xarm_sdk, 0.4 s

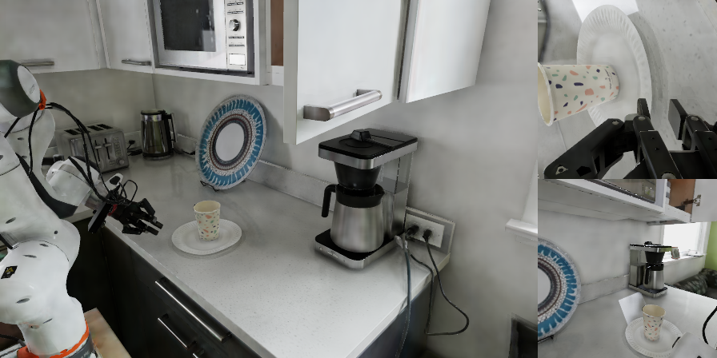R 353 269 53, 63 -50 -59, -47 36 -81, 24. Camera -63 -746 622, 62 70 -36, 75 -67 -1
arm.set_servo_cartesian([353.1, 269.2, 52.8, -126.0, -0.4, -128.2])
arm.set_gripper_position(231)

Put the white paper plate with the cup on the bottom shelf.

arm.set_servo_cartesian([356.7, 269.8, 57.0, -125.0, 0.1, -128.4])
arm.set_gripper_position(235)
